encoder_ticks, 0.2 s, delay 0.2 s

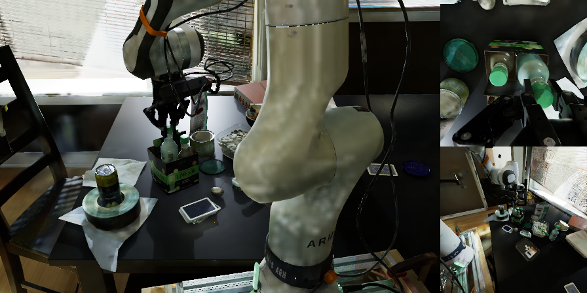R joints 19 11 2 -131 1 145 -6, 508 195 204, 4 3 -100, -46 89 1, 25. Camera -491 229 772, 83 -15 -53, -18 -98 -1
2266,2179,2065,558,2057,3701,1976,25

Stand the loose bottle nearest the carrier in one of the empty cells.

2276,2234,2062,567,2041,3749,1996,0
